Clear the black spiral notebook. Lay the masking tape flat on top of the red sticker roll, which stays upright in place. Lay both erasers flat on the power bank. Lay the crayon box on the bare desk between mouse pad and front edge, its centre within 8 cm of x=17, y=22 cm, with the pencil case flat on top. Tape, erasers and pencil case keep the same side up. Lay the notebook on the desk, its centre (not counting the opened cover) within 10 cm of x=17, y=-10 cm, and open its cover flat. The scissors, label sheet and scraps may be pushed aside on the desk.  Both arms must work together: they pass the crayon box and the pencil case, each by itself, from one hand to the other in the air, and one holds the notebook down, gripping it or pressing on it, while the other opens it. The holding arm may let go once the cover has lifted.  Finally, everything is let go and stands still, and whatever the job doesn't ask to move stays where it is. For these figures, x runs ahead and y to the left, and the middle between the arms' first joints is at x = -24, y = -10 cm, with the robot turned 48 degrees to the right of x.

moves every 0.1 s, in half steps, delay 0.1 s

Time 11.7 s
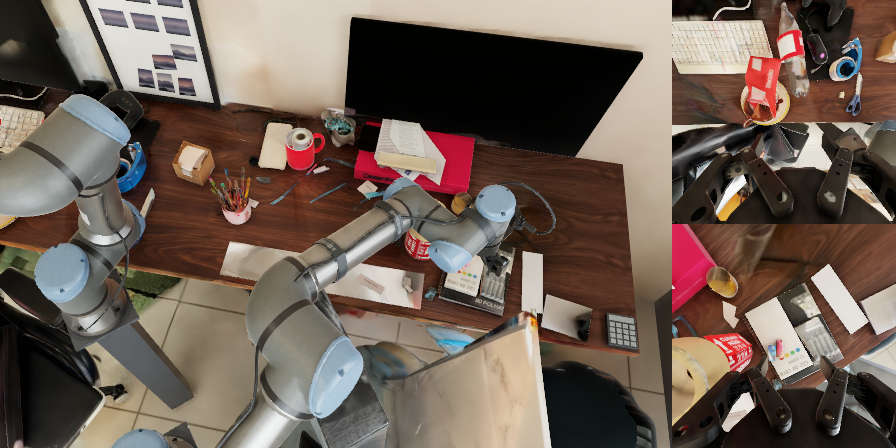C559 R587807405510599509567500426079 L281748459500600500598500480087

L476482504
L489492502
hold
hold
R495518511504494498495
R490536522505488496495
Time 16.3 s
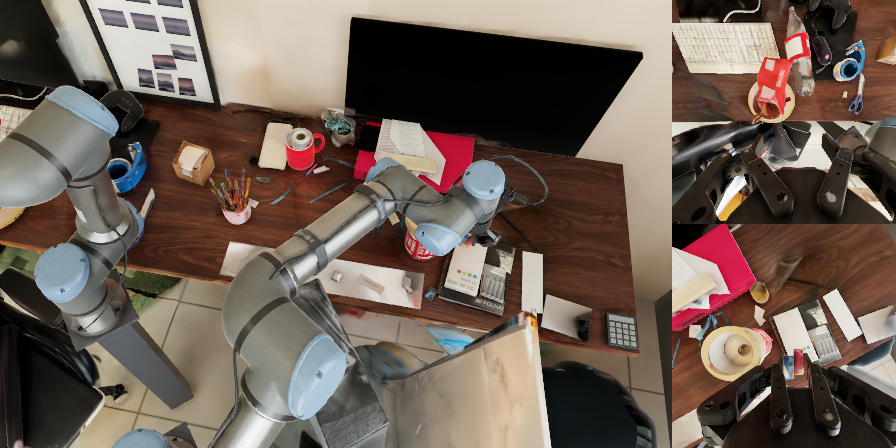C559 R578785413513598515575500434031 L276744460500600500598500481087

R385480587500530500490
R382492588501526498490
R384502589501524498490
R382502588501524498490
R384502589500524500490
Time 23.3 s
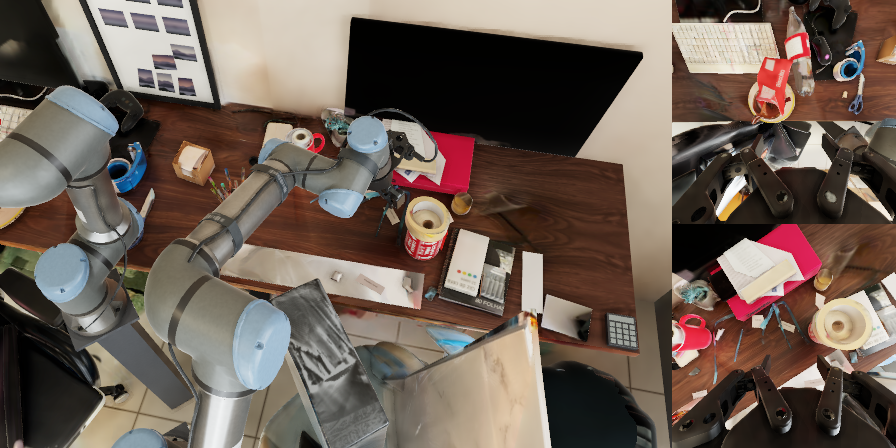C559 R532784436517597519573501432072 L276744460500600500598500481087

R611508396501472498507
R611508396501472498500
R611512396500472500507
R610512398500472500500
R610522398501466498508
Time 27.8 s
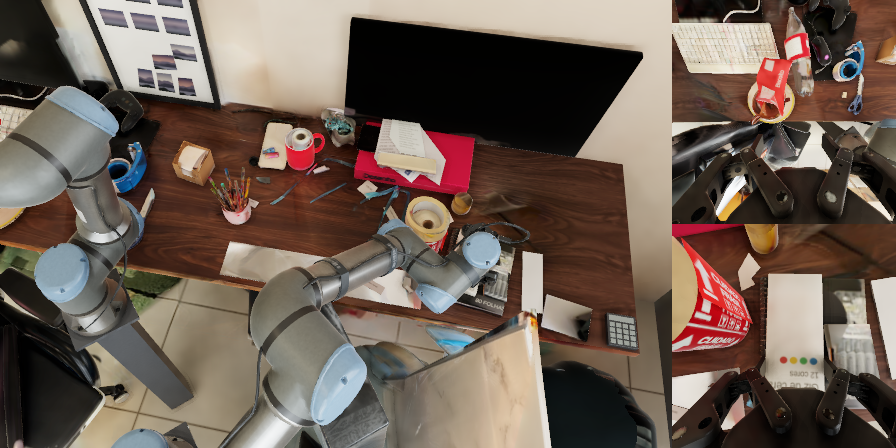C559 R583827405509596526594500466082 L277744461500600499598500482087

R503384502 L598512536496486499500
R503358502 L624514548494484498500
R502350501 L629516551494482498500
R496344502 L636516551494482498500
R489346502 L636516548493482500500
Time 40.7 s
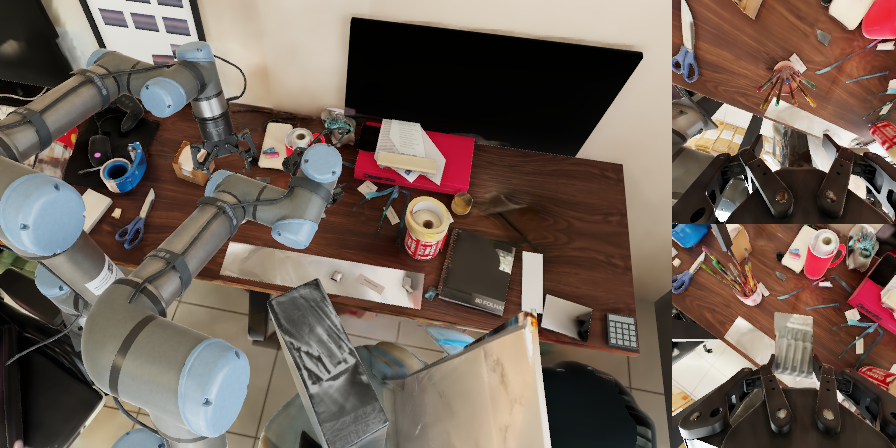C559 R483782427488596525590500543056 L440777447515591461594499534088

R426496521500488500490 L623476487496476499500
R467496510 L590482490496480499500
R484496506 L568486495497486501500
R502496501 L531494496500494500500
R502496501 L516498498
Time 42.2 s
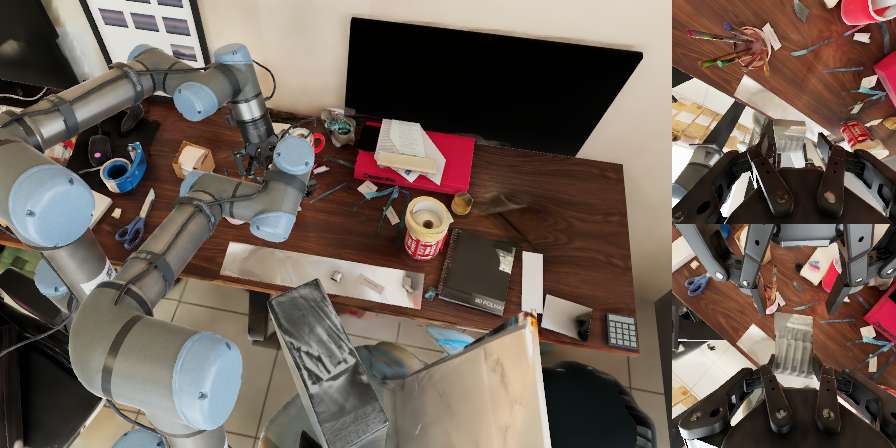C559 R471782430487596524587500549056 L463776444521590462588500548076

L506528487
L505528489
L504518493497498501460
L502508497497498501460
L500502500500500500460
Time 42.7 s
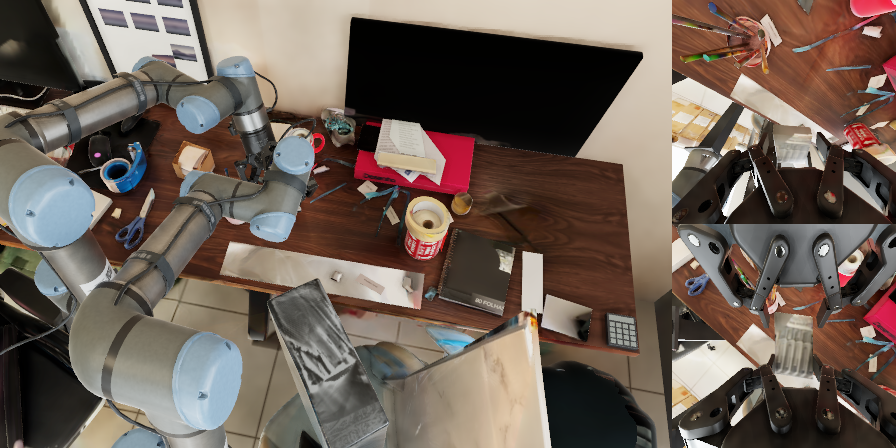C559 R471782430487596524587500549056 L464781441521590462587500548065

L499500502500500500460
L499500502500500500460
L499500502500500500460
hold
R503500499500500500519
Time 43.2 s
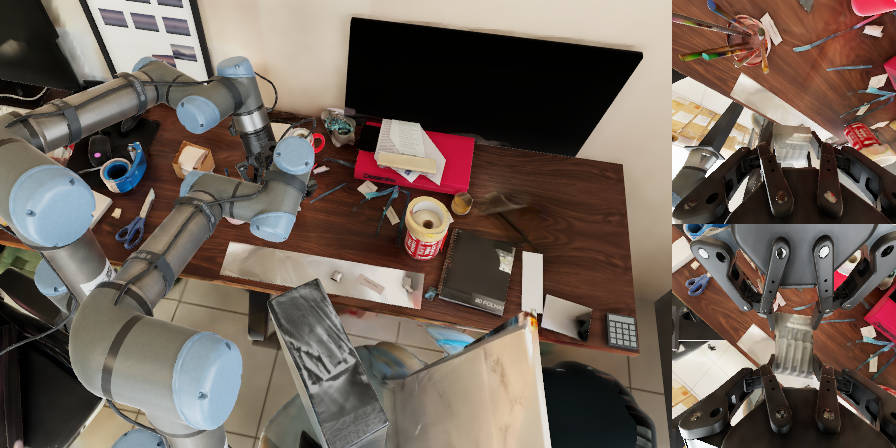C559 R471782430486596524587500549056 L464781441521590462587500548057

R503500499500500500519 L499500502
R509484487500500500519 L490500519
R513470473500500500513 L481500536
R517456449501508498500 L479474539
R515456433503518499500 L485450531
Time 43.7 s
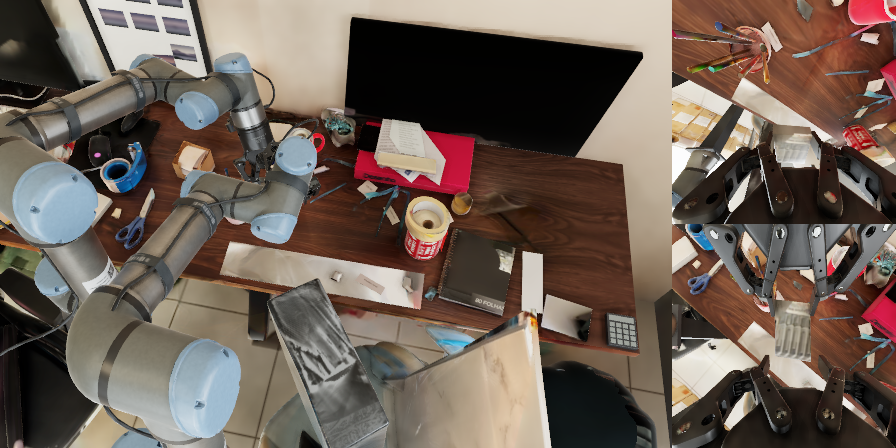C559 R473779427487596524588500548075 L462781445521590462587500548057

R515452400503534499500 L476412518
R517446380504542501500 L465394510
R518440363506548499500 L417430506500514500490
R518440363506550499500 L381482510500528500490
R516440362506550499505 L355534513500536500490
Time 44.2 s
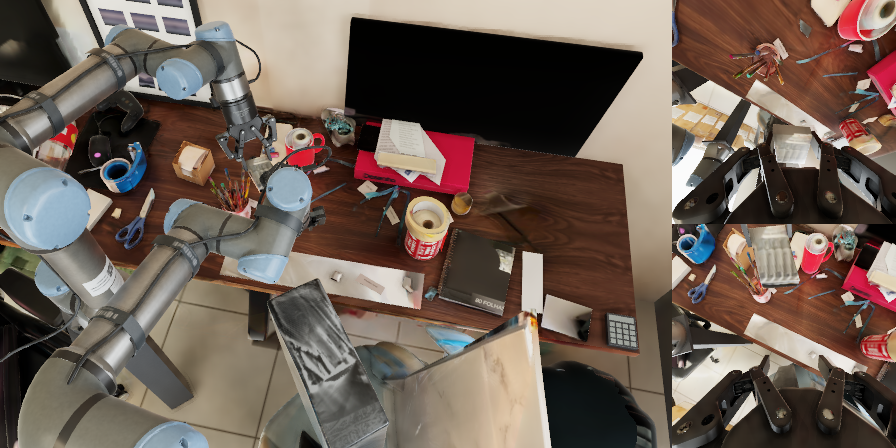C559 R477767403495595530598498521075 L451765449519590460590500544057

R516440362506550499505 L359546510500534500490
R517440361506548499506 L360556509500532500490
R519442362506550499500 L362556510500530500490
R518442363506548499500 L361556512500530500490
R518442363506550499500 L361556512500530500490
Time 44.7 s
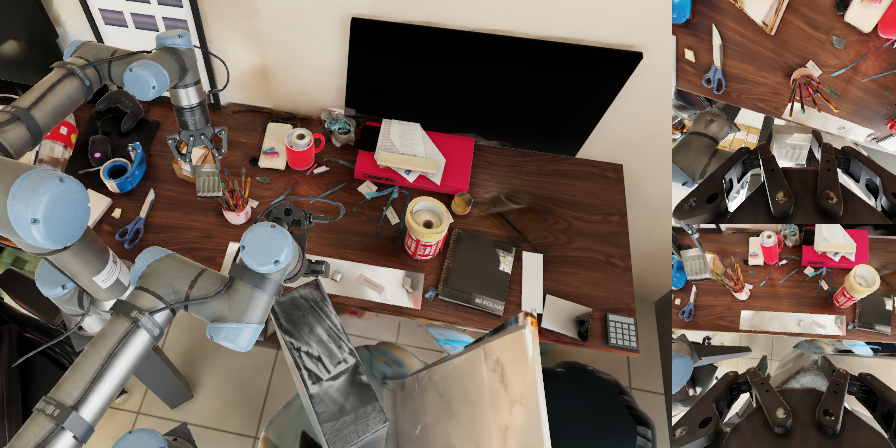C559 R481754375508594533599497486081 L422775451509590457598500522057

R516442362504548501500 L361556512500530500490
R517442361504550501500 L364558511501528498490
R516442362506548499500 L363558513501528498490
R518438363506550499500 L361558512500530500490
R518440363506550499505 L361556512500530500490
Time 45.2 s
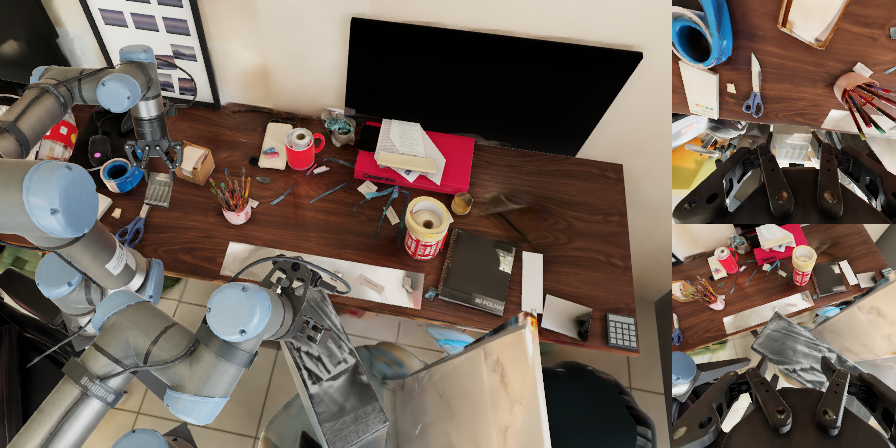C559 R485739340523592531584497446081 L387789454499590456600500496057

R519438362506550499505 L362556510500530500490
R516444370506546499506 L364558511500530500490
R515446378506542499500 L363558513500530500490
R510460411503532499500 L363560513500534500490
R507470435503524499500 L361558512500536500490
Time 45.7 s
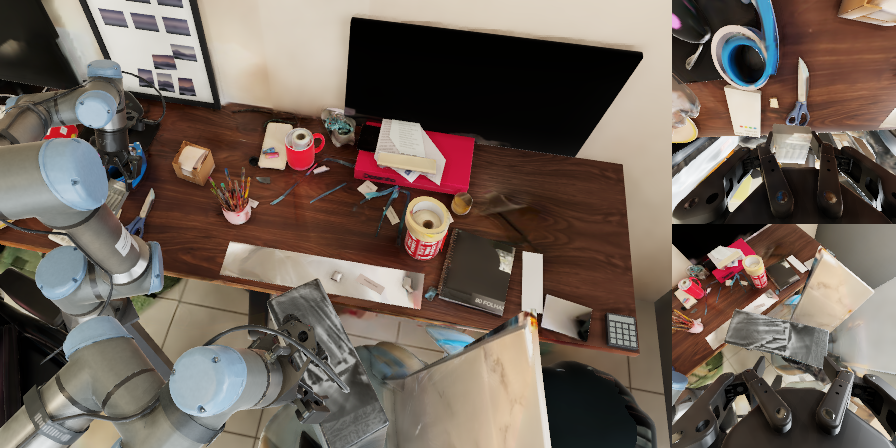C559 R489727313533591525561499421087 L359801457489590458597500475057

R503486471500512500500 L372558509500532500490
R502494487 L382556509500524500490
L423552504500512500490
L453546503
L486528500
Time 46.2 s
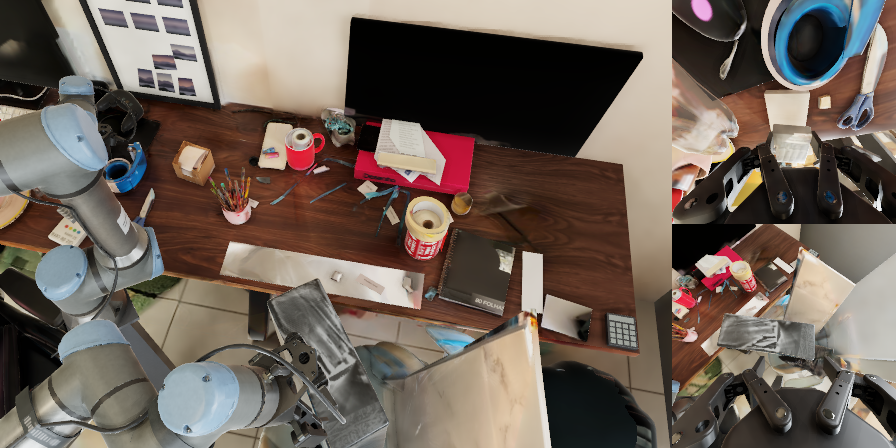C559 R490723305536591522553500415087 L330814460480590461589500454057

L494512498
hold
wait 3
L501514498
L501526498
L501532498
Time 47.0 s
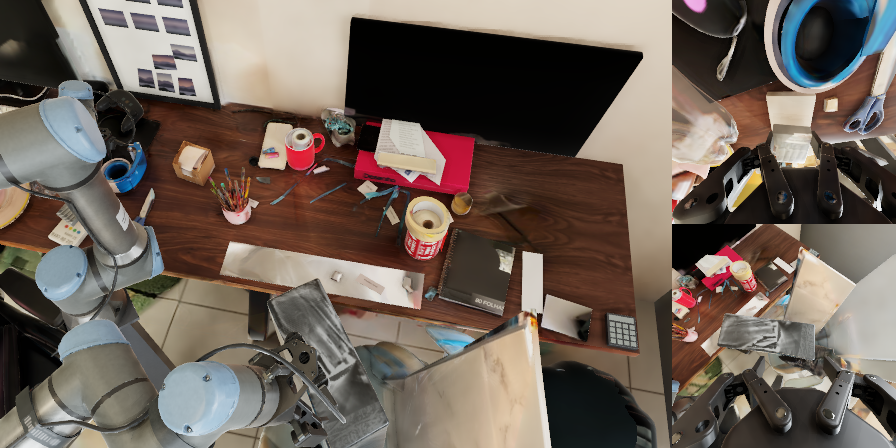C559 R490723305536591522553500415087 L329818459480590461589500455057

L501528498
L500524500
L500524500
L500514500498498499520
L500508500498498499520
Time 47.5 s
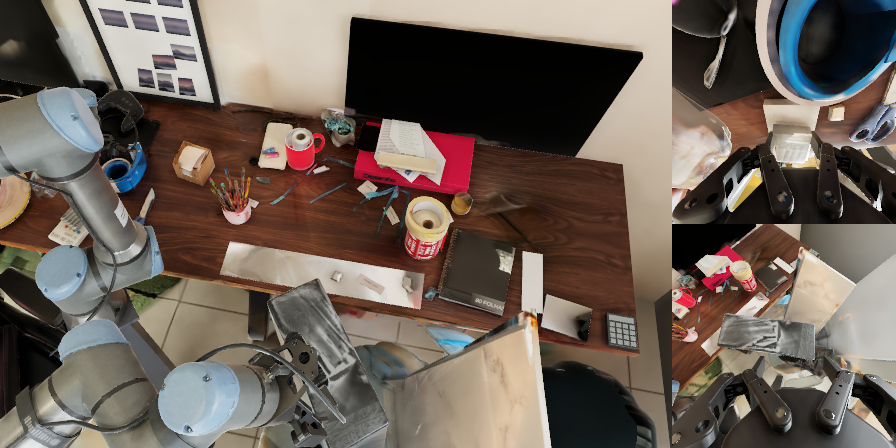C559 R490723305536591522553500415087 L329824459480590461589500455057

L500500500500498500520
L499500502500500500514
hold
hold
hold
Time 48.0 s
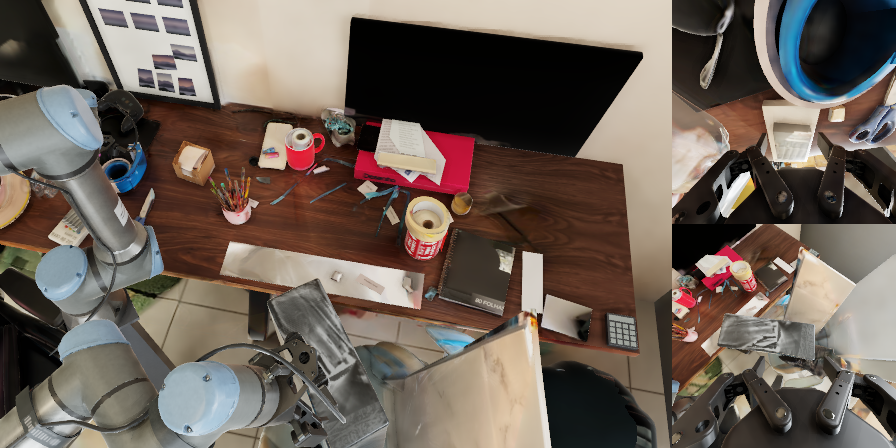C559 R490723305536591522553500415087 L329824459481590460589500455077

hold
L501480506
L505458511
L507418512
L508394510
L540390524503498499500
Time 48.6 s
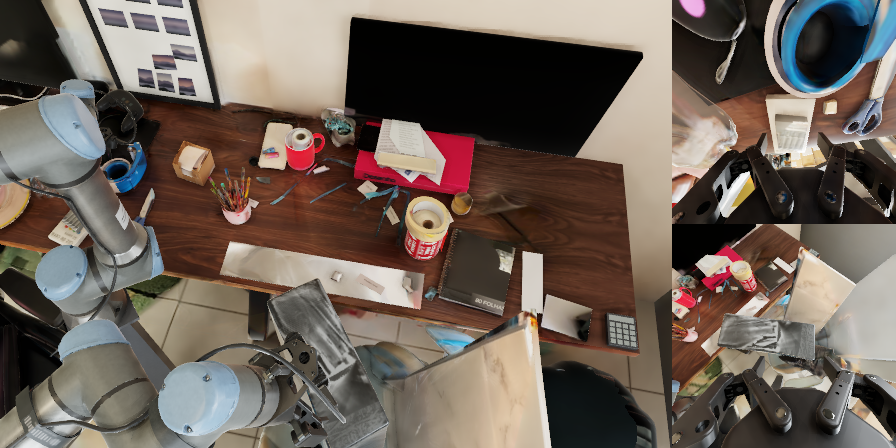C559 R490723305536591522553500415087 L330818460481590460589499455077

L575404539505494496500
L615438559508486491500
L629460566512478486500
L640482568512476486500
L641486566510478488500
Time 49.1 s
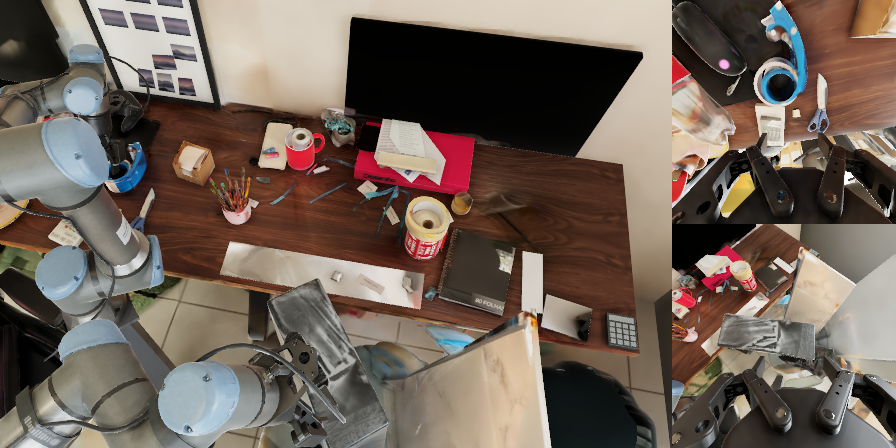C559 R490723305536591522553500415087 L350798471490593464593496464077

L644490558508482488500
L648490552509482487500
L651490537509482487500
L652490530509480489500
L654490517509482489500
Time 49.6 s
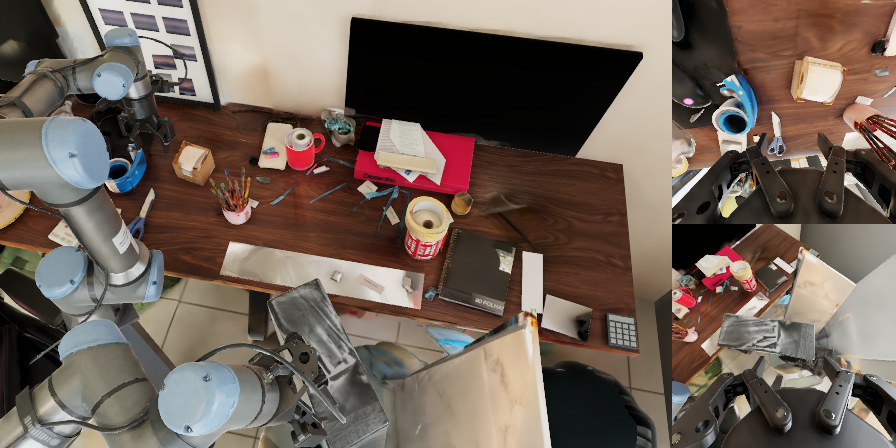C559 R490723305536591522553500415087 L383796483504595471597489478077

L654492513509482489500
L655492501508484488500
L655492497507484490500
L655492487507486490500
L655492482508484491500
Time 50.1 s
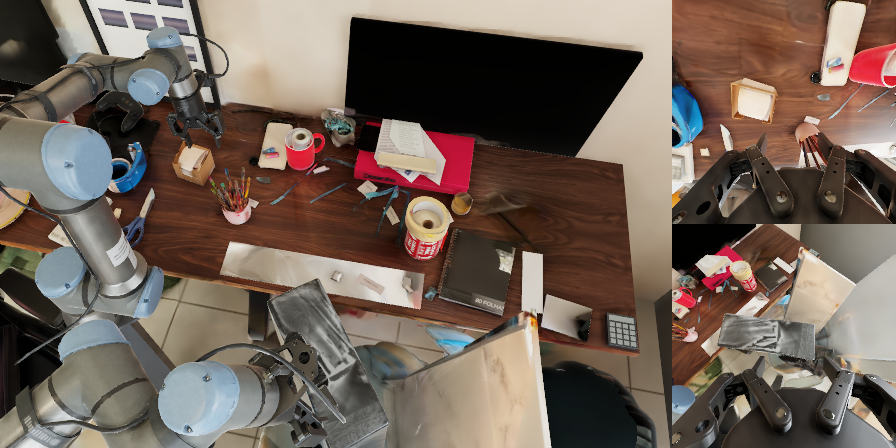C559 R490723305536591522553500415087 L418794485515596478598482491077

L653492474507486490500
L652492468505486492500
L649492459505486492500
L649492455507486493500
L646492445508486491500
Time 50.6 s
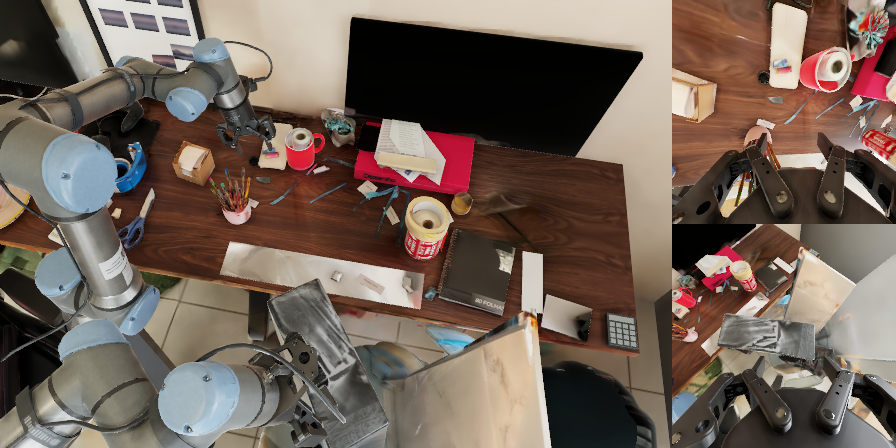C559 R490723305536591522553500415087 L452792478524596486597476501077

L644494441505488492500
L639494434505488492492
L639494431505488492492
L634494423507488493485
L632494419504488493493
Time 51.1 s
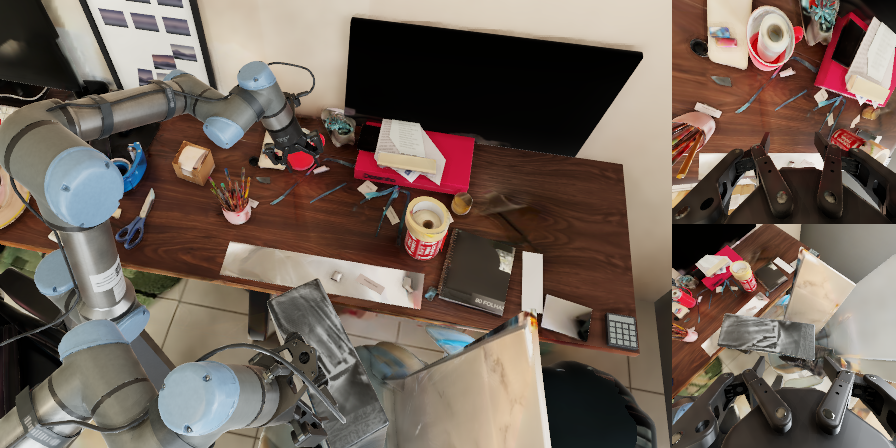C559 R490723305536591522553500415087 L484790464532595494595469509069

L628494414504490493487
L626494410504490493494
L624496406506490494488
L622494405506488494495
L622496405504490493489
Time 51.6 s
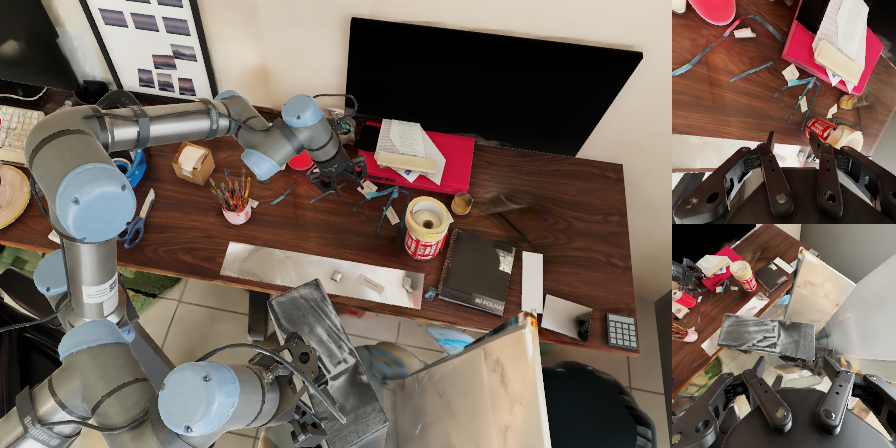C559 R490723305536591522553500415087 L513789445537593501592464515053

L620494404504490493494
L621496403504490493488
L621496403506490494494
L620498404504490493487
L622498405504488493494
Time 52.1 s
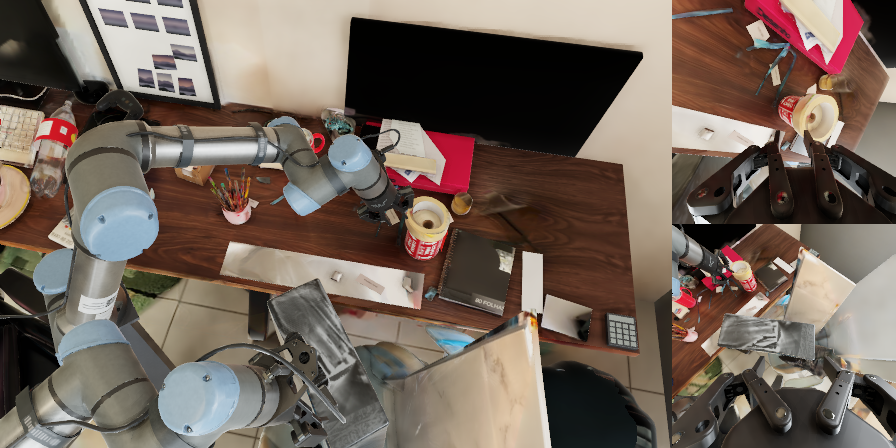C559 R490723305536591522553500415087 L538788425541591507589459521038

L619514406504488493488
L617528405506488494494
L581570431504494498494
L552596457
L516598487
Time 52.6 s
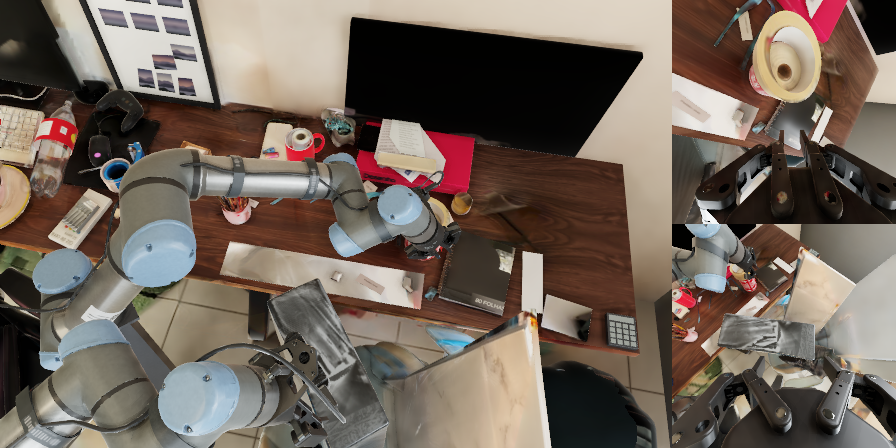C559 R490723305536591522553500415087 L565794405544589514585454526025

L505576492
L498538496
L499520497
L499504497
L498504499
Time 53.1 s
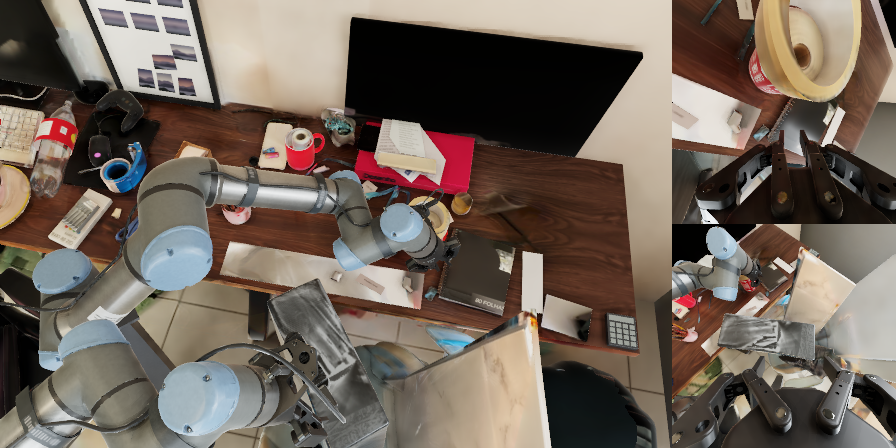C559 R490723305536591522553500415087 L566806403544589514585454526025

hold
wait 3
L503520502502494501500
L506538506503490499500
L511558512504484501500
L513564516504482501500
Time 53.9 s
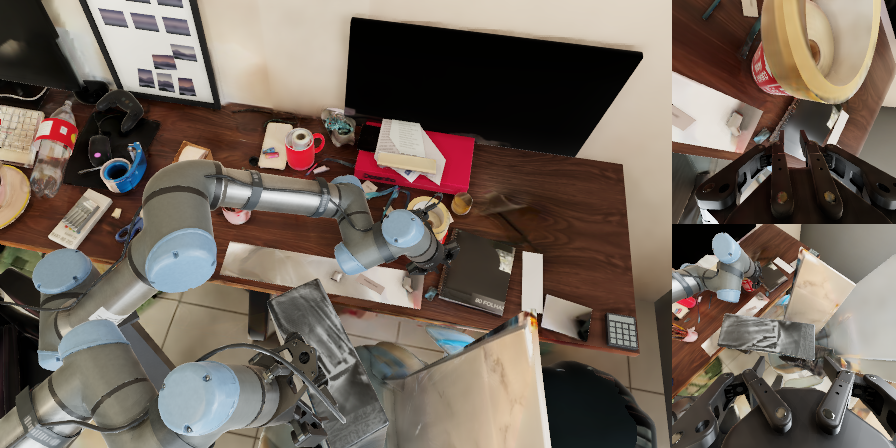C559 R490723305536591522553500415087 L567811404543589517584454529025

L513564513505482503500
L511554509503486502500
L507540504502494501500
L505534503
L507524500
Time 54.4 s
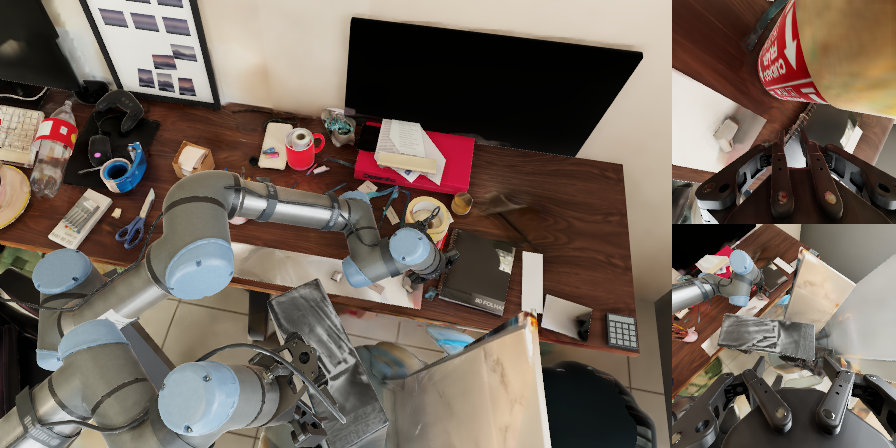C559 R490723305536591522553500415087 L569823406540589523581454536025

L508522498
L508516498
L504512498
L502508501
L500506500
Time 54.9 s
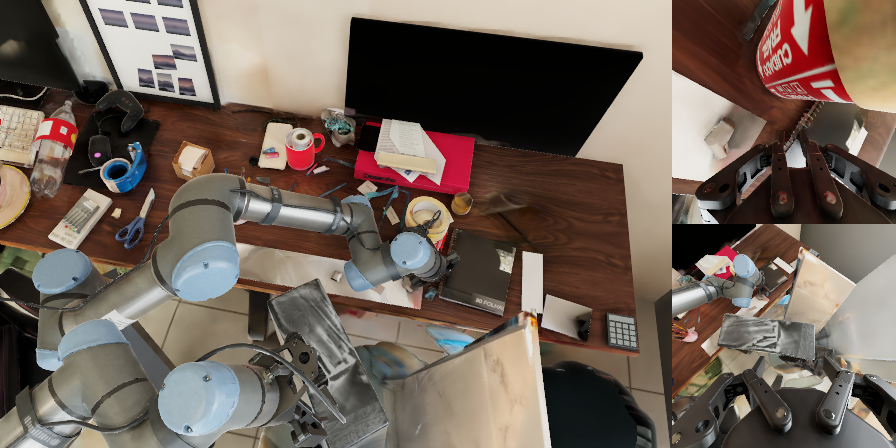C559 R490723305536591522553500415087 L570827406540589523581454536025

L500506500
L498506499
L498506499
L498506499
L498506499
L497506501
L497506501
L498506499
L498506499
L498506499
L497506501
L498504496
L498502492
L499502483500502500500
L499502476499506502500
L499502473497506501500
L500502474497506501500
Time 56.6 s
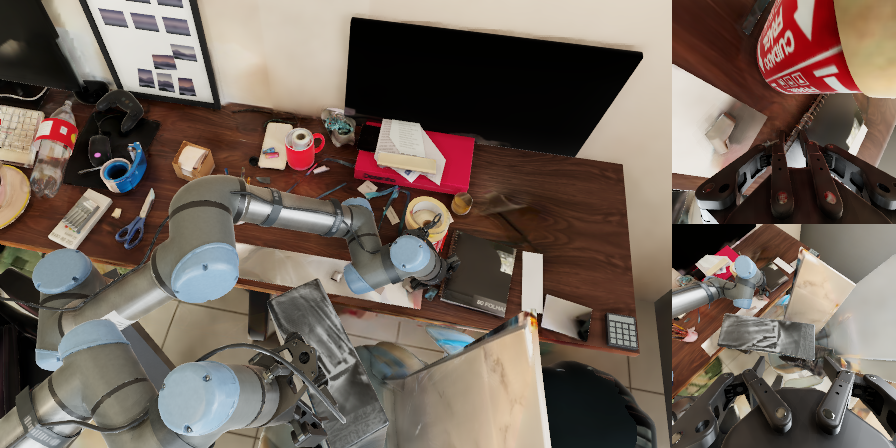C559 R490723305536591522553500415087 L570827404541589523581454535026

L500504474498506499500
L500502474498506499500
L499502476498506499500
L500502471497506501500
L499502473497506501500
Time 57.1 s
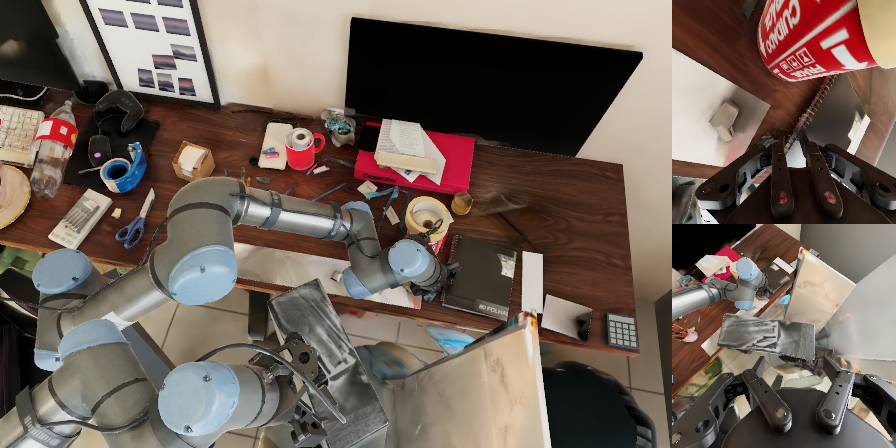C559 R490723305536591522553500415087 L570827399542588520582453532026

L499502473
L499502473497506501500
L500502474499506502500
L500502474497508501500
L500502474
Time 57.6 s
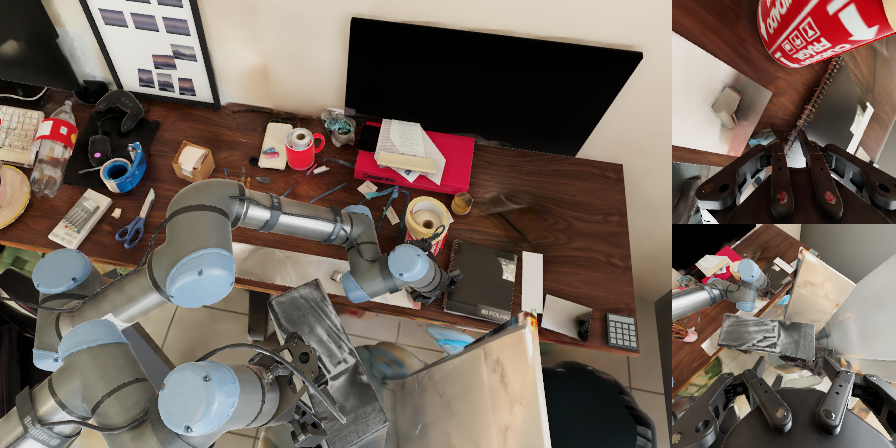C559 R490723305536591522553500415087 L570827394543589517584454530026

L500504474498506499500
L499502473
L500502474498506499500
L499502473497506501500
L500502474497506501500
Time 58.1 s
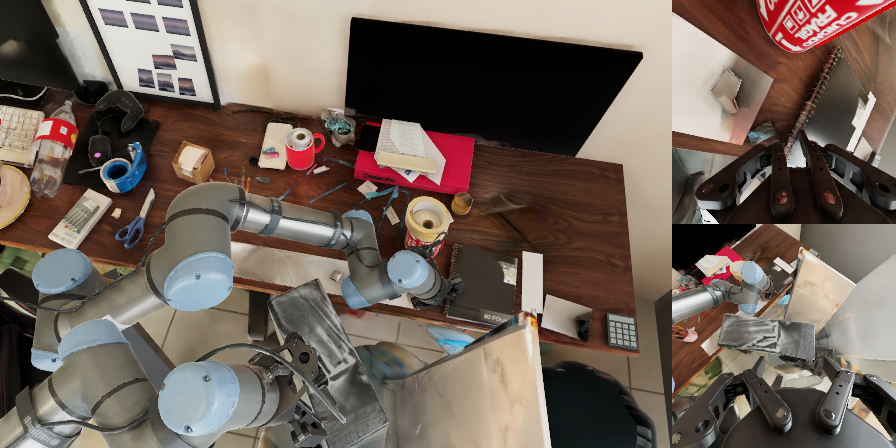C559 R490723305536591522553500415087 L571827389544589515584454527026

L499502473499506502500
L500502474
L500502474500506500500
L500500500500500500500
hold
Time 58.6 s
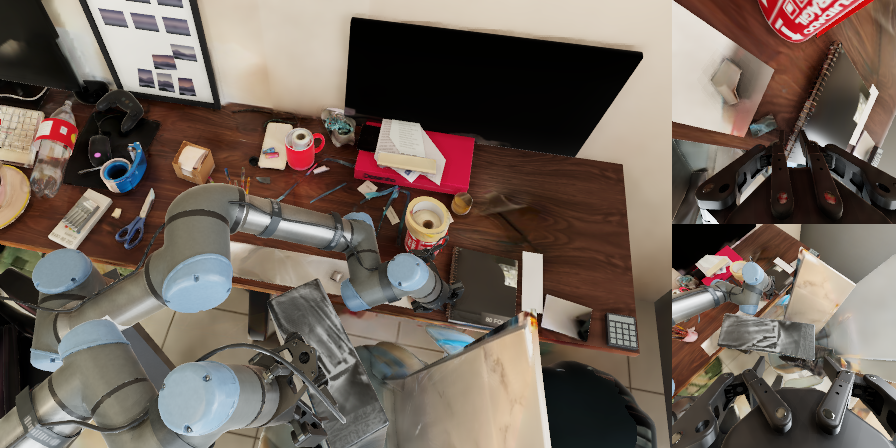C559 R490723305536591522553500415087 L571827385544589513585454525025

L499500516
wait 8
L499500497
L498502492500502500500
L498502484500504500500
L499502476500506500500
L500502471499506502500
